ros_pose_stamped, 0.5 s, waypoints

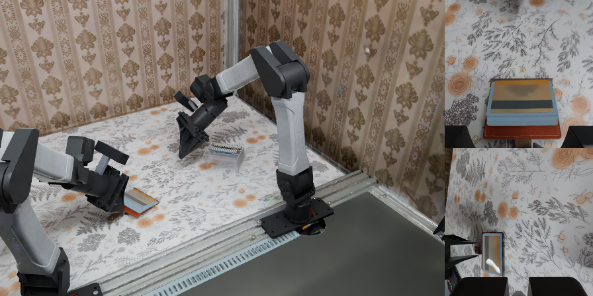R 305 -117 80, 10 75 -65, 28 -65 -71, 0. L 235 107 29, 31 -65 -70, -91 -41 -2, 34. Camera -630 252 762, 74 -39 -55, -47 -88 0
right_pose: {position: {x: 0.3054, y: -0.1169, z: 0.0804}, orientation: {x: -0.902, y: -0.110, z: -0.103, w: 0.405}}
right_gripper: {position: 0.0000}
left_pose: {position: {x: 0.2346, y: 0.1066, z: 0.0287}, orientation: {x: 0.773, y: -0.502, z: 0.332, w: 0.202}}
left_gripper: {position: 0.0339}

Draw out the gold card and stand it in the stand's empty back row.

right_pose: {position: {x: 0.3054, y: -0.1167, z: 0.0802}, orientation: {x: -0.902, y: -0.110, z: -0.102, w: 0.406}}
left_pose: {position: {x: 0.2315, y: 0.1065, z: 0.0166}, orientation: {x: 0.782, y: -0.498, z: 0.316, w: 0.203}}
left_gripper: {position: 0.0289}
